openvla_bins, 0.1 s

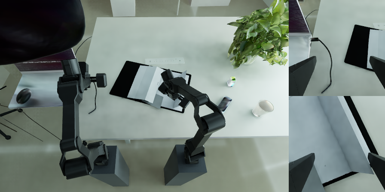R 180 11 961, 22 23 95, 75 58 -31, 85. L -264 -88 783, -1 -29 96, 100 -2 0, 86. Camera 876, -1 -55 -83

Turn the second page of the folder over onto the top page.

127 128 128 128 128 128 255 128 128 128 128 128 128 255
